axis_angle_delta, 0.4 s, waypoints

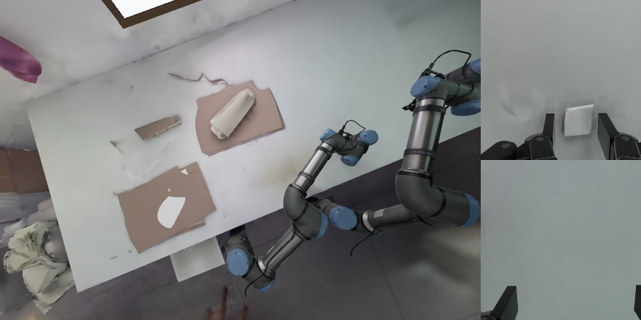R 440 -799 316, 0 0 -100, 57 -82 0, 88. L 348 -533 22, 0 1 -100, 65 -76 0, 36. Camera 409 122 1238, 8 -3 -100, -37 -93 0

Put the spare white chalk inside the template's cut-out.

right position: 0.0 0.0 0.0
left position: 0.2 -0.1 -0.8; rotation: -0.56 -0.77 -0.29 0.2; gripper: 3.6
